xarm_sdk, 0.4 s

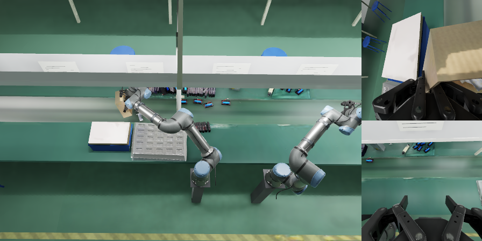R 307 -655 510, 46 1 -89, 0 -100 -1, 87. L 509 949 218, -43 40 -81, 90 9 -44, 7. Camera -759 472 2286, 50 0 -87, 1 -100 1
right.set_servo_cartesian([306.9, -654.6, 509.7, -179.1, -27.6, -0.5])
right.set_gripper_position(848)
left.set_servo_cartesian([508.9, 948.6, 218.3, -151.6, -23.3, 83.6])
left.set_gripper_position(69)

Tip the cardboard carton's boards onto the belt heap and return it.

right.set_servo_cartesian([306.8, -654.7, 509.9, -179.1, -27.7, -0.5])
left.set_servo_cartesian([520.3, 969.2, 208.3, -149.7, -28.9, 82.7])
left.set_gripper_position(68)
